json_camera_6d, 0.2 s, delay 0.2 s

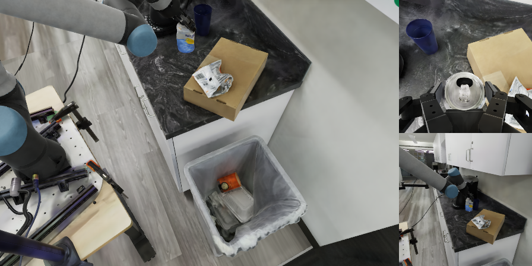R -48 -387 885, 41 10 91, 68 63 -37, 62. Camera 781, 0 -51 -86
{"arm": {"position": [-0.048, -0.387, 0.885], "rotation": [0.608, -0.770, -0.190, 0.680, 0.630, -0.374], "gripper": 0.062}}

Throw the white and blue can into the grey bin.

{"arm": {"position": [-0.043, -0.282, 0.817], "rotation": [0.614, -0.773, -0.161, 0.689, 0.624, -0.369], "gripper": 0.062}}
